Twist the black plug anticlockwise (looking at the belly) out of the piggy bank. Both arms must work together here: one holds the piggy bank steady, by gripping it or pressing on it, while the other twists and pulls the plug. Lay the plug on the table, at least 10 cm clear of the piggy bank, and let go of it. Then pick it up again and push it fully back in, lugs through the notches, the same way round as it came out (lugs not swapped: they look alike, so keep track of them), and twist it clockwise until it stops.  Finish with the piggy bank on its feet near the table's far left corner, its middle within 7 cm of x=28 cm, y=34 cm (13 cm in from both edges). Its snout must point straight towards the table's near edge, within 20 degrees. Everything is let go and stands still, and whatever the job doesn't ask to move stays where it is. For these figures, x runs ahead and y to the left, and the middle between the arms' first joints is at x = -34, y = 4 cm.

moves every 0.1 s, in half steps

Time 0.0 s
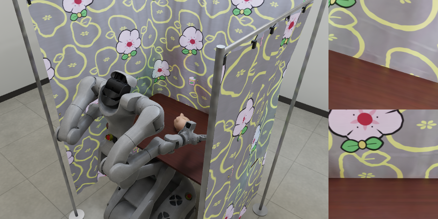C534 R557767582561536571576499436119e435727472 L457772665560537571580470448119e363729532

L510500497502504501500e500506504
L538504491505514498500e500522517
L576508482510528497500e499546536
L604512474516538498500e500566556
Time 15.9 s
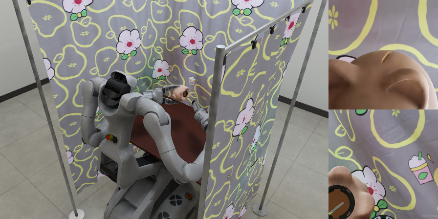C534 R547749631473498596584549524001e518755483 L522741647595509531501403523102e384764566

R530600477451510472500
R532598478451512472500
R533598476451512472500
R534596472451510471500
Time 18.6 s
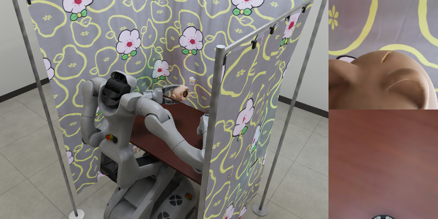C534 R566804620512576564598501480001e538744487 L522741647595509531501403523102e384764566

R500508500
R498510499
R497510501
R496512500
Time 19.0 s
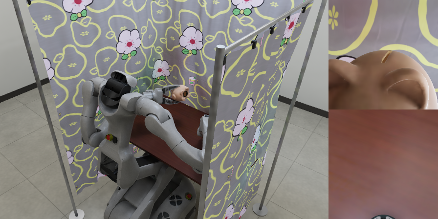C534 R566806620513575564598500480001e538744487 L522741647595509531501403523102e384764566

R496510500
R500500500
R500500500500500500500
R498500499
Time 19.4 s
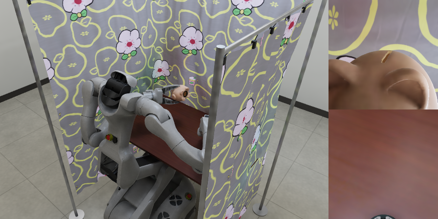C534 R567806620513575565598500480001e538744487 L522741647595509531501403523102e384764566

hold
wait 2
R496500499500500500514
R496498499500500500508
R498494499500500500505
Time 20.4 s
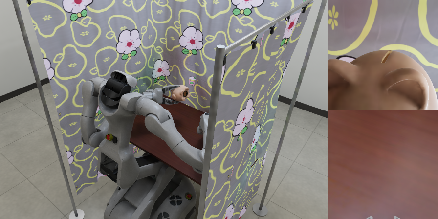C534 R567800619514575565598500480014e538743486 L522741647595509531501403523102e384764566

R489474446
R475496432
R469506430
R479512455
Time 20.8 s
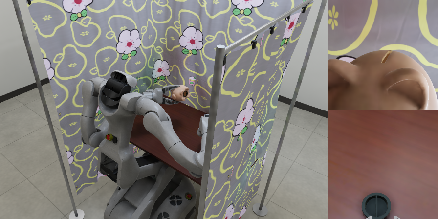C534 R565797607514575565598499480014e534738476 L522741647595509531501403523102e384764566

R483514483
hold
R500494504
R500494504
R500494504
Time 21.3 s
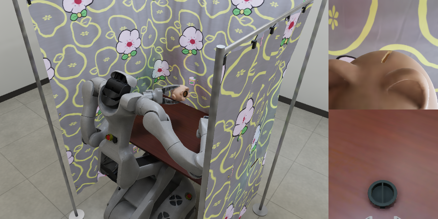C534 R564798606513575564598500480014e533738475 L522741647595509531501403523102e384764566

R501496503
hold
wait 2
R503502514500500500495
R506504528500500500495
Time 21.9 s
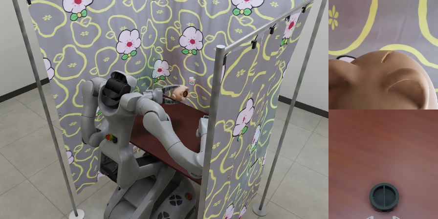C534 R563799608513575564598501480010e534739476 L522741647595509531501403523102e384764566

R511504543
R517502551
R520500553
R521498545
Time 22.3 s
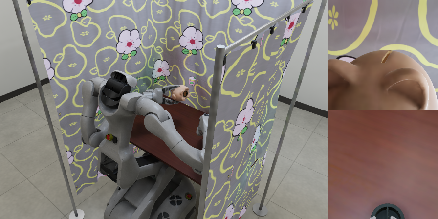C534 R565801616512576564598501480008e538741484 L522741647595509531501403523102e384764566

R516500536500502500500
R512500520
R506506511
R500518504
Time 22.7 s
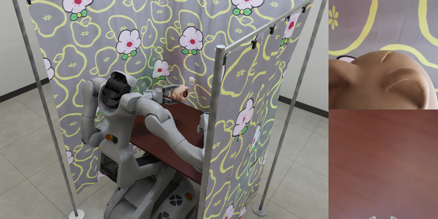C534 R566802620513575564598501480008e540742488 L522741647595509531501403523102e384764566

R501516503
R502512501
R501512498
R497512497
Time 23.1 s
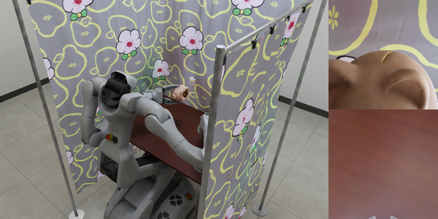C534 R567803621513575565598500479008e539743488 L522741647595509531501403523102e384764566

R495514496
R497516497
R497516497
R497516497
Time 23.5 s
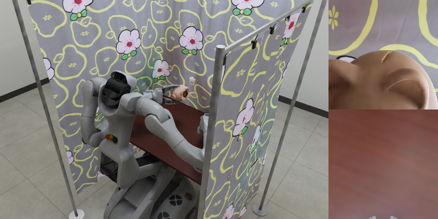C534 R567805621513575565598500479008e539743488 L522741647595509531501403523102e384764566

R497514497
R496510499
R496508499
R499506497
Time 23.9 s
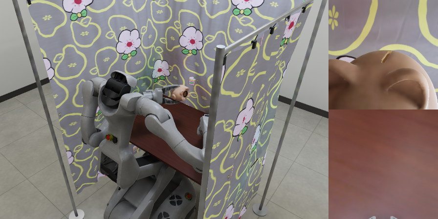C534 R567806621513575564598501479008e539743488 L522741647595509531501403523102e384764566

R501506498
R499506497
hold
R499502497500500500492
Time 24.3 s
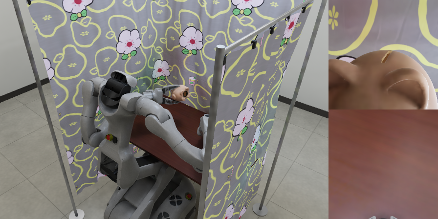C534 R567806621513575564598501479004e539744488 L522741647595509531501403523102e384764566

R499502497500500500492
hold
hold
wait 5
R501480498
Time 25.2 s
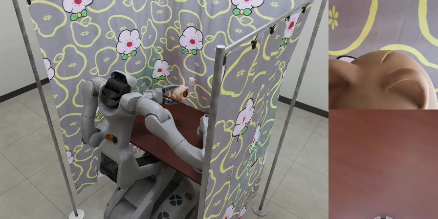C534 R566806621513575564598501479001e539743487 L522741647595509531501403523102e384764566

R501460498
R492422505514498508500
R482396514530496516500
R462414511538492523500
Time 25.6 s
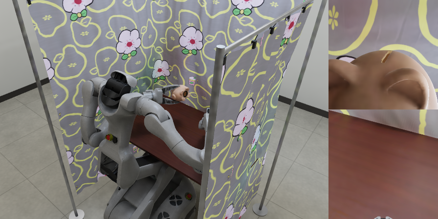C534 R565787623507565575598510483001e537741483 L522741647595509531501403523102e384764566

R455434506539492526500
R459440506541494527500
R464436510544494525500
R470434512546496526500
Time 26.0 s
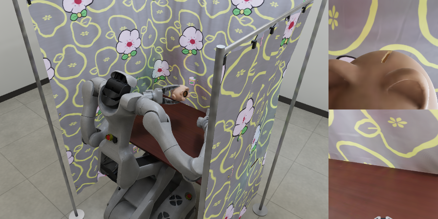C534 R556773626492539592595531495001e525745475 L522741647595509531501403523102e384764566

R474430511546496526500
R473428513546496526500
R475428514546496526500
R477426515546496524500
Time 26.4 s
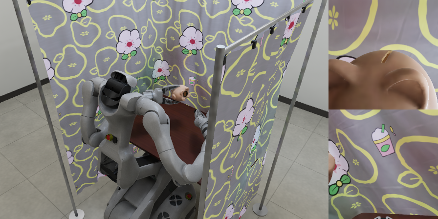C534 R550759628483506598587547512001e514753476 L522741647595509531501403523102e384764566

R478422517548496525500
R478420519548496525500
R480416518548496525500
R477416521548496525500
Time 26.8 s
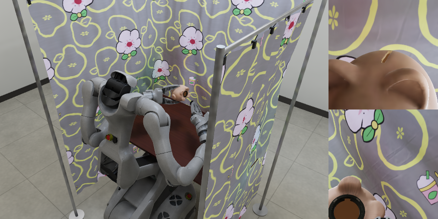C534 R543745632480471594577555533001e505762486 L522741647595509531501403523102e384764566

R475418525548496525500e448546589
R476442529534498517500e455534577
R476466534522500510500
R480484529511500504500
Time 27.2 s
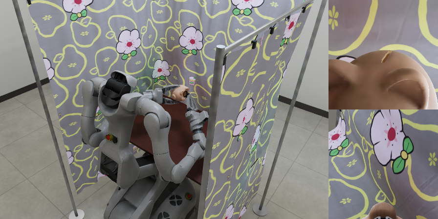C534 R536736637483450585570555546001e497768499 L522741647595509531501403523102e384764566

R487494523
R496496511
R500496504
R504498501
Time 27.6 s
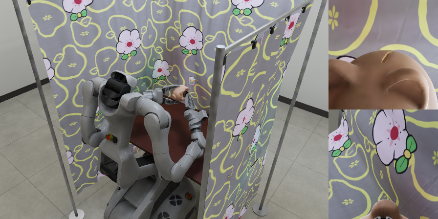C534 R535736639483449584569554547001e496768501 L522741647595509531501403523102e384764566

R504498501
R504498501
R504498501
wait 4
R496500505
R492502510501502498500
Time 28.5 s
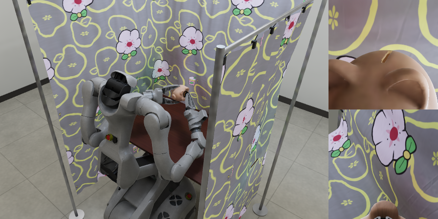C534 R535736640483449584570554547001e496769502 L522741647595509531501403523102e384764566

R493502508
R496500505
R495502502
R494502498
